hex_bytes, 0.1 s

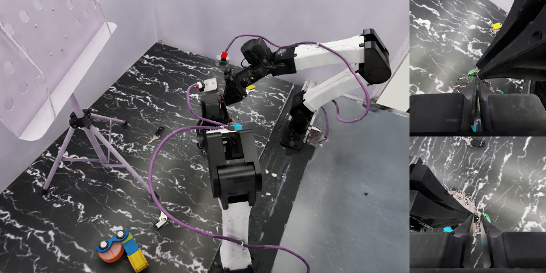R 61 712 711, -83 55 -13, 3 27 96, 13. L 59 739 693, 18 33 93, 93 -35 -5, 2. Camera 844, 0 79 62, 100 0 0

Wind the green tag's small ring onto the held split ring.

8058008028037F8800DD5804801800800800800FFF
